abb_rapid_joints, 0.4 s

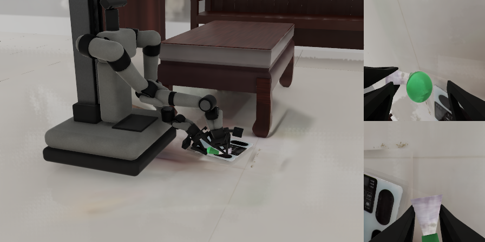R joints 6 -40 2 -86 -40 72 -18, 519 12 109, 32 28 -90, 1 -96 -30, 29. L joints 8 23 -49 -108 -93 39 -42, 441 6 107, 72 -6 -69, -66 24 -71, 65. Camera 890 -1667 875, -31 89 -34, 94 33 0
T_ROB_R: MoveAbsJ [6.4,-39.6,2.2,-85.9,-39.5,71.8,-17.8], vmax, fine, tool0;
T_ROB_R: g_MoveTo 28.8;
T_ROB_L: MoveAbsJ [8.1,23.0,-49.0,-107.8,-93.3,38.8,-42.2], vmax, fine, tool0;
T_ROB_L: g_MoveTo 64.8;

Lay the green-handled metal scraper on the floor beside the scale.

T_ROB_R: MoveAbsJ [6.4,-39.6,2.2,-85.9,-39.4,71.8,-17.8], vmax, fine, tool0;
T_ROB_R: g_MoveTo 0.0;
T_ROB_L: MoveAbsJ [8.1,22.4,-48.9,-107.3,-93.5,38.7,-41.9], vmax, fine, tool0;
T_ROB_L: g_MoveTo 25.3;
